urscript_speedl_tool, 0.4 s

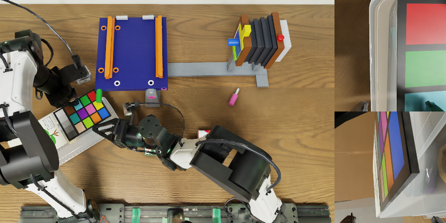R -188 784 212, -97 17 19, 17 98 -3, 44. L -277 773 309, 25 97 -1, 55 -16 -82, 32. Camera 890, 1 94 33, 100 -1 0

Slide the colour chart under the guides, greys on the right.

speedl(in_tool([0.000, 0.000, 0.000, 0.00, 0.00, 0.00]), a=5) # right
rq_move(136) # right
speedl(in_tool([0.001, 0.000, -0.003, 0.01, 0.00, 0.00]), a=5) # left
rq_move(194) # left
